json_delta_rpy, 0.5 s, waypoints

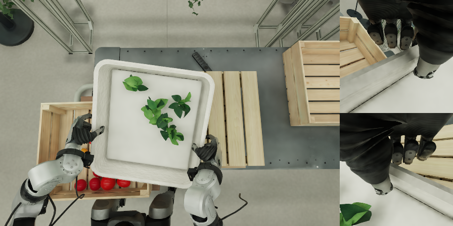R 310 -284 429, 44 52 -73, 51 -82 -28, 28, tips -9 72 139, -8 116 143, -14 81 89, -26 80 83, -44 85 83. L 374 23 436, 36 -68 -64, 77 60 -21, 28, tips -2 76 138, -2 118 140, 6 83 88, 19 85 82, 36 92 81. Camera 306 -191 1027, 17 -1 -99, -2 -100 1

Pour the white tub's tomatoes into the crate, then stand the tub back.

{"right": {"position": {"x": -24.4, "y": -68.6, "z": -29.1}, "rotation": {"roll": 2.7, "pitch": 13.6, "yaw": -1.8}, "grip": 0.00, "index": {"index_x": -0.1, "index_y": -0.3, "index_z": -0.1}}, "left": {"position": {"x": -16.6, "y": -67.3, "z": -37.8}, "rotation": {"roll": 2.1, "pitch": 15.6, "yaw": -2.3}, "grip": 0.00, "thumb": {"thumb_x": 0.8, "thumb_y": -0.2, "thumb_z": -0.1}, "index": {"index_x": 0.0, "index_y": -0.2, "index_z": 0.0}}}
